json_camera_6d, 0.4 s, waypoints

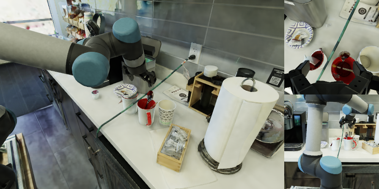R -4 -57 697, 14 46 88, 89 33 -31, 85. Camera 555, 1 -84 -55
{"arm": {"position": [-0.004, -0.057, 0.697], "rotation": [0.432, -0.827, 0.360, 0.891, 0.328, -0.314], "gripper": 0.085}}

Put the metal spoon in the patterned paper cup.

{"arm": {"position": [0.034, -0.009, 0.737], "rotation": [0.432, -0.827, 0.360, 0.890, 0.329, -0.315], "gripper": 0.052}}
